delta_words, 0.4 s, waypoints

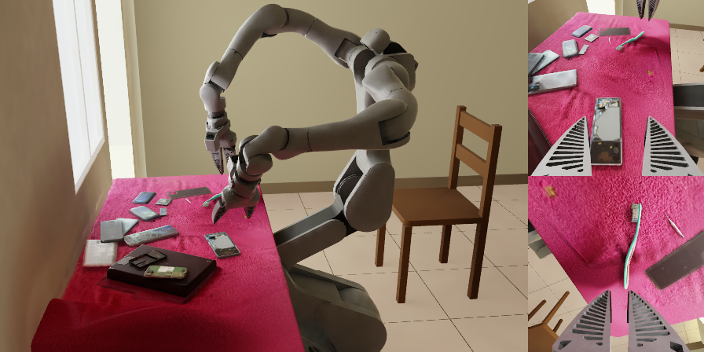R -138 712 2007, 10 96 28, -95 1 30, 27. L -97 707 1579, -23 78 58, 93 0 36, 96. Camera 808, 0 34 94, 100 0 0

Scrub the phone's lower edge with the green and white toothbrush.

R up 3 near 3 tipaway 0 open 1 L left 1 up 2 near 1 tipaway 0
